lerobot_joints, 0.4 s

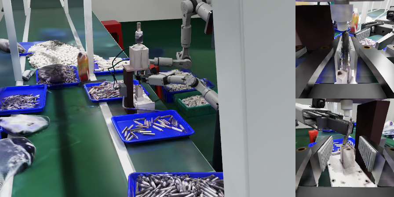R joints -95 96 113 -101 101 82 -82, 425 -155 174, 30 95 -5, 95 -30 -1, 42. L joints 57 100 -42 -94 7 29 -34, 443 -92 189, 52 -83 -19, -85 -53 1, 9. Camera 901 1625 851, -26 -88 -40, -96 28 0
{"right_j1.pos": -94.8, "right_j2.pos": 96.4, "right_j3.pos": 113.5, "right_j4.pos": -100.5, "right_j5.pos": 100.6, "right_j6.pos": 81.7, "right_j7.pos": -82.0, "right_grip.pos": 52, "left_j1.pos": 57.1, "left_j2.pos": 99.7, "left_j3.pos": -41.6, "left_j4.pos": -94.2, "left_j5.pos": 6.6, "left_j6.pos": 29.5, "left_j7.pos": -34.2, "left_grip.pos": 12}

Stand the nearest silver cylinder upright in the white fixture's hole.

{"right_j1.pos": -94.8, "right_j2.pos": 96.4, "right_j3.pos": 113.5, "right_j4.pos": -100.5, "right_j5.pos": 100.6, "right_j6.pos": 81.7, "right_j7.pos": -82.0, "right_grip.pos": 55, "left_j1.pos": 61.2, "left_j2.pos": 101.0, "left_j3.pos": -43.5, "left_j4.pos": -89.8, "left_j5.pos": 11.0, "left_j6.pos": 19.7, "left_j7.pos": -33.8, "left_grip.pos": 0}
